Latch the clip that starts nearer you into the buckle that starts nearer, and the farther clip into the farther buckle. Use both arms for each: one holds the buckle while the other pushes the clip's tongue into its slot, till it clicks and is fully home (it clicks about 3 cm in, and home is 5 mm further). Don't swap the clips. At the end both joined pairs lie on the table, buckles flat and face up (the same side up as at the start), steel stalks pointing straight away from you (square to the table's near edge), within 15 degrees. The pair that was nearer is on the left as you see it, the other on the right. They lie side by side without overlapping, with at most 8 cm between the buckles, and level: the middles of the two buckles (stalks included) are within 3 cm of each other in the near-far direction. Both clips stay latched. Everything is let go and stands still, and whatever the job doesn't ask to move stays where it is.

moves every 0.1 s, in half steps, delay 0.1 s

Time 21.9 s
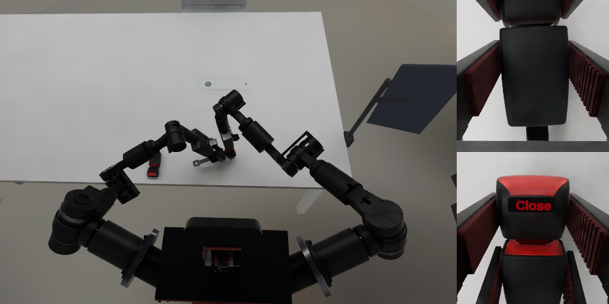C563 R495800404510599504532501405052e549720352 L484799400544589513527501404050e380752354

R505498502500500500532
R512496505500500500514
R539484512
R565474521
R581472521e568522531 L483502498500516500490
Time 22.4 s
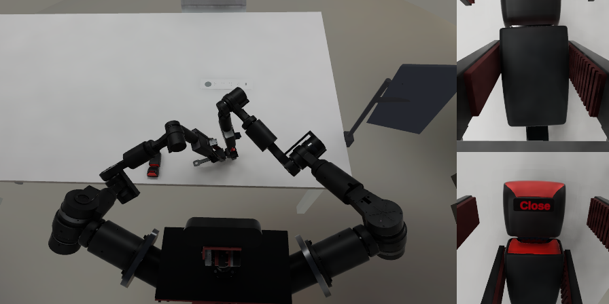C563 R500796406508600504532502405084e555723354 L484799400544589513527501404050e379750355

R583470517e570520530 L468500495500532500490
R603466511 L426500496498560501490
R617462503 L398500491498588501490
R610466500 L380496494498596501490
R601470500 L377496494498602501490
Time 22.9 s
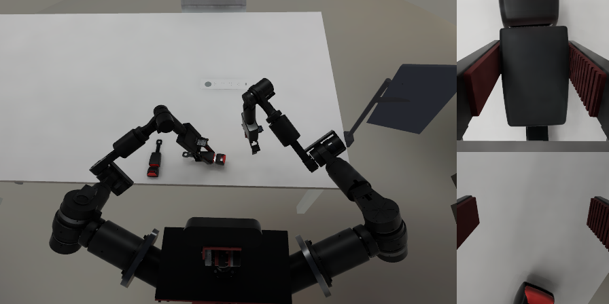C563 R525787407508600504532501405084e573730360 L465800396542589483459502409050e374742360

R564482503 L376496492497604504490
R530492504 L376496492497604504490
R512498500 L379496493497600504490
R504500500 L385498491499596503490
L416518494499570503490
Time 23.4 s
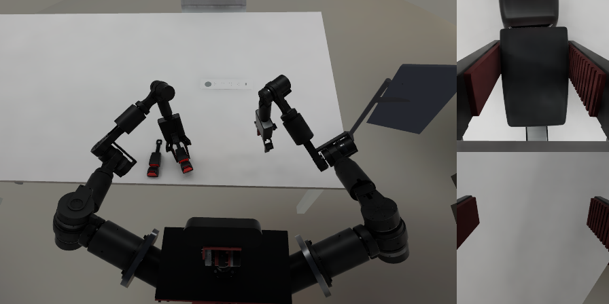C563 R533785407508600504531502405084e582732362 L433799395508589456401502486050e379729370

L443536497500544504490
L470548496501522502490
L492552498
L499540498
L498522497
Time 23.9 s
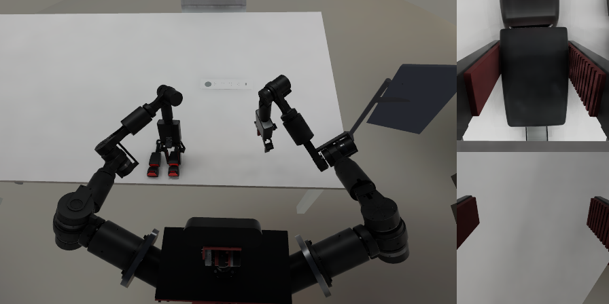C563 R533785407508600504532502405084e582732362 L427809394499589455400502506050e382729370

L497510499
L498504501
hold
hold
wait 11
L498502501500502500522
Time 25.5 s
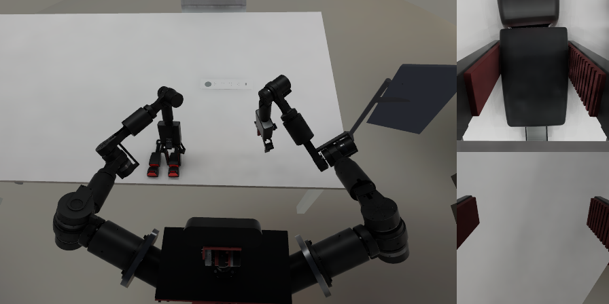C563 R533785407508600504532502405084e582732362 L427809394499589455400501506050e383730370

L500500500500502500522
L497492499501500502520
L497482499498500501507
L500450500
L500420500
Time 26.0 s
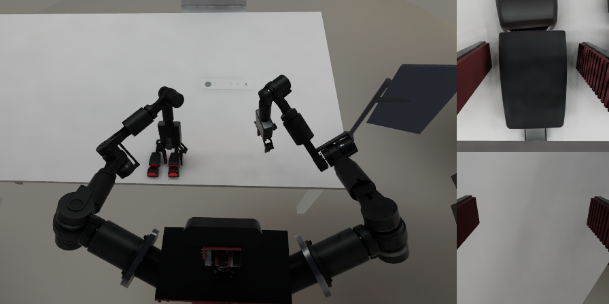C563 R533785407508600504532502405084e582732362 L426806393496589455400500507071e383728371

L501408502
L499406503
L502436503
L501468502
L500488500
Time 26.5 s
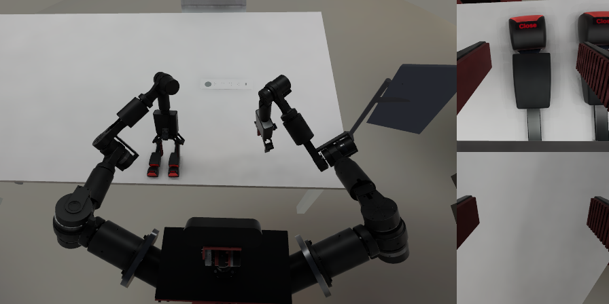C563 R533785407508600504532502405084e582732362 L427788394497589455400500507071e382722374

L500496500
hold
hold
hold
hold
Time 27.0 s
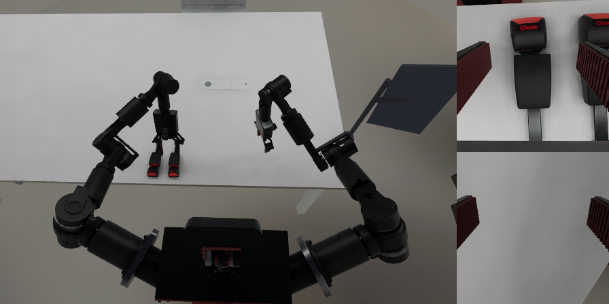C563 R533785407508600504532502405084e582732362 L426788394497589455400500508071e382722374

hold
hold
hold
hold
hold
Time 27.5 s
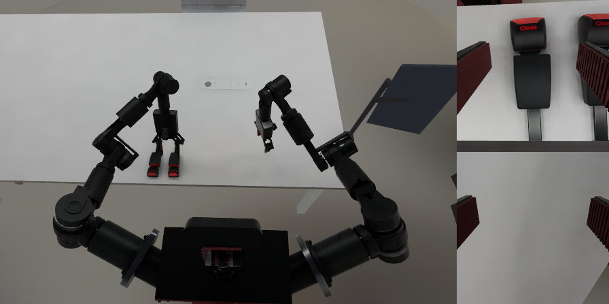C563 R533785407508600504532502405084e582732362 L426788394497589455400500508071e382722374

hold
hold
hold
hold
hold
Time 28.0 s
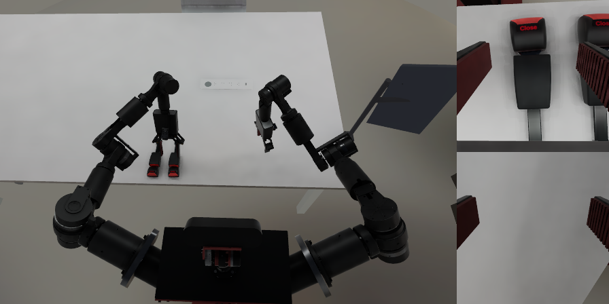C563 R533785407508600504532502405084e582732362 L426788394497589455400500508071e382722374

done
